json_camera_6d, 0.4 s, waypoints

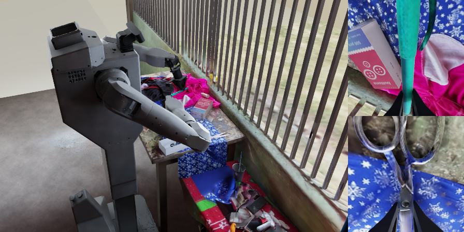R -31 97 2045, -1 82 58, -69 -42 59, 17. L 59 -180 2194, 33 80 50, -65 -19 73, 10. Camera 1437, 0 -83 -56
{"right": {"position": [-0.031, 0.097, 2.045], "rotation": [-0.724, 0.394, -0.566, -0.690, -0.420, 0.590], "gripper": 0.017}, "left": {"position": [0.059, -0.180, 2.194], "rotation": [-0.683, 0.566, -0.462, -0.654, -0.191, 0.732], "gripper": 0.010}}

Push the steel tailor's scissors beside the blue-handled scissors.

{"right": {"position": [-0.035, 0.070, 2.024], "rotation": [-0.723, 0.391, -0.569, -0.691, -0.420, 0.589], "gripper": 0.000}, "left": {"position": [0.059, -0.180, 2.194], "rotation": [-0.683, 0.566, -0.462, -0.654, -0.192, 0.732], "gripper": 0.000}}
